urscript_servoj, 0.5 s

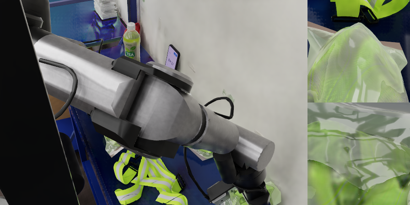R joints -67 -69 99 -67 88 -28 -61, 477 -428 36, 35 -5 -94, 15 99 0, 65. L joints 4 30 -30 -102 -96 -48 -6, 220 -8 34, 15 -87 -47, -99 -17 0, 62. Camera 37 -740 789, 31 68 -66, 91 -41 0
servoj([-1.1767, -1.2041, 1.7317, -1.1635, 1.5326, -0.4835, -1.0635]) # right
rq_move(91) # right
servoj([0.0730, 0.5228, -0.5297, -1.7869, -1.6768, -0.8329, -0.1026]) # left
rq_move(98) # left

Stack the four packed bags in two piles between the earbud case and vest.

servoj([-1.2001, -1.2342, 1.7382, -1.2085, 1.5454, -0.4998, -1.0427]) # right
rq_move(195) # right
servoj([0.0730, 0.5230, -0.5297, -1.7879, -1.6775, -0.8329, -0.1033]) # left
rq_move(199) # left
